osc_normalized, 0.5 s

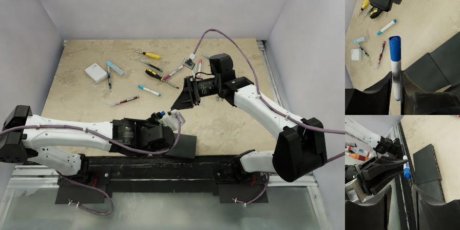R 192 -49 221, -7 96 -27, 67 -15 -73, 34. L 157 40 161, 81 -21 -54, -56 -56 -61, 14. Camera -186 -36 830, 49 -1 -87, -1 -100 0

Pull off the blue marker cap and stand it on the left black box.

[0.002, -0.005, -0.001, 0.006, -0.003, 0.002, 0.20, 0.002, 0.004, 0.007, 0.000, -0.006, 0.000, 1.00]
